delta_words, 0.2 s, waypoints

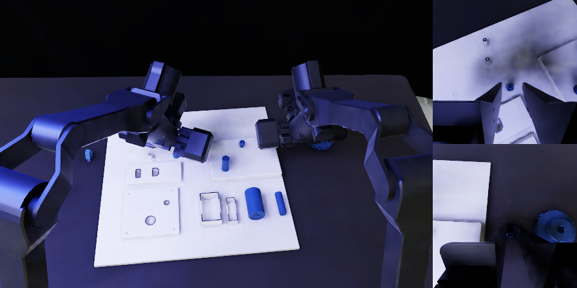R 174 689 607, -6 87 49, 99 -1 14, 13. L -89 660 563, 17 87 46, 94 0 -35, 29. Camera 713, 0 76 65, 100 0 0

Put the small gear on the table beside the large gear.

R near 1 tipaway 0 close 4 L right 0 tipaway 0 close 1
